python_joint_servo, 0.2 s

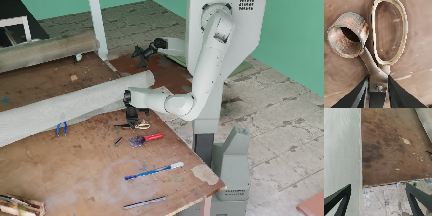R joints 25 -10 0 130 30 -46 26, 446 -243 208, 80 1 -60, 31 -86 40, 89. L joints 27 44 -63 -95 -57 -37 69, 454 178 12, 0 0 -100, -7 100 0, 31. Torso joints -135. Base. Camera 335 1878 1297, -3 -82 -56, -100 3 0
right.servo_j([0.439, -0.181, -0.006, 2.263, 0.527, -0.807, 0.451])
right.gripper.move(0.089)
left.servo_j([0.479, 0.772, -1.091, -1.663, -0.989, -0.652, 1.208])
left.gripper.move(0.031)
torso.move(-0.135)
base.move(0.000, 0.000, 0.000)

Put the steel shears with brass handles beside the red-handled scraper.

left.servo_j([0.479, 0.772, -1.090, -1.665, -0.985, -0.652, 1.218])
left.gripper.move(0.000)
